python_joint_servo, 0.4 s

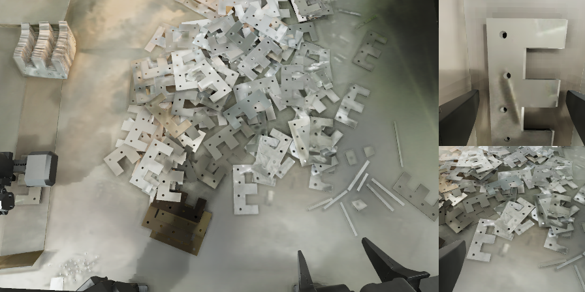R joints 6 7 47 -74 -4 -2, 105 -148 208, 81 16 -56, 18 -98 -2, 86. L joints 43 107 70 -54 0 -139, 238 393 20, -1 -2 -100, -4 100 -2, 63. Camera 139 6 615, 27 -1 -96, 0 -100 1
right.servo_j([0.106, 0.127, 0.820, -1.293, -0.072, -0.029])
right.gripper.move(0.086)
left.servo_j([0.758, 1.861, 1.218, -0.940, 0.006, -2.419])
left.gripper.move(0.063)

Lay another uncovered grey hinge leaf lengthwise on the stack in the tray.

left.servo_j([0.750, 1.857, 1.242, -0.968, 0.006, -2.428])
left.gripper.move(0.059)
